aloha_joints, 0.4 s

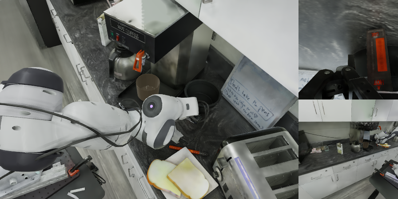R joints 102 -50 -137 -113 -70 185 15, 649 -294 47, 71 2 -70, -3 100 0, 53. Camera 129 -628 830, 41 50 -77, 77 -63 0
[1.787, -0.876, -2.383, -1.975, -1.224, 3.232, 0.264, 0.60]

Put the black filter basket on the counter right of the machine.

[1.530, -0.819, -2.153, -2.132, -1.174, 3.135, 0.168, 0.60]
